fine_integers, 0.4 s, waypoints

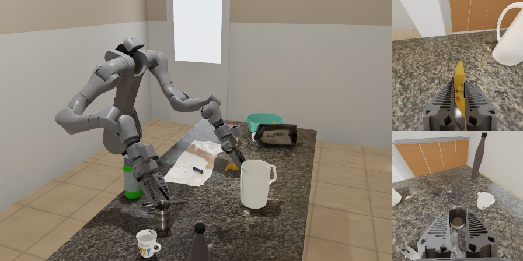R 441 -611 121, 63 -33 -71, -46 -89 0, 50. L 641 -71 45, 57 -10 -82, -15 -99 1, 31. Camera 970 -1665 829, -32 88 -34, 94 34 0
44074,-61104,12061,26654,-6476,11011,4986,64054,-7143,4505,29347,-2238,9277,3060

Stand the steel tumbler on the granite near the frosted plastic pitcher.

44067,-61114,12054,26648,-6482,11002,5043,64089,-7274,3130,29460,-2321,9246,2930
